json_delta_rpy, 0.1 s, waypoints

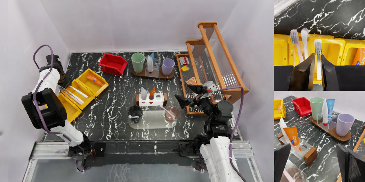R 245 -214 227, 80 60 5, 60 -80 -1, 90. L 368 457 111, 34 36 -87, 86 -50 13, 7. Camera -123 11 849, 51 2 -86, 0 -100 -2

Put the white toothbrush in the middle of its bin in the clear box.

{"right": {"position": {"x": -0.3, "y": 0.6, "z": -0.2}, "rotation": {"roll": -0.2, "pitch": -0.1, "yaw": 0.0}}, "left": {"position": {"x": -4.3, "y": -10.6, "z": 41.2}, "rotation": {"roll": -0.5, "pitch": 0.5, "yaw": -0.6}, "grip": 0.00}}
